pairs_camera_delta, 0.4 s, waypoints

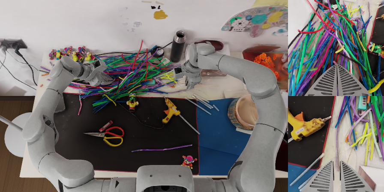R 235 -52 1337, 1 40 92, -18 -90 39, 18. L -180 -84 1372, 50 14 85, 39 85 -36, 0. Camera 1256, -1 -39 -92

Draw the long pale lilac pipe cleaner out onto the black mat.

R: position x=+2 y=+15 z=+38 rotation rx=+0.0 ry=+0.2 rz=+0.2 grip=+2 | L: position x=+0 y=+0 z=+0 rotation rx=-0.1 ry=+0.1 rz=+0.0
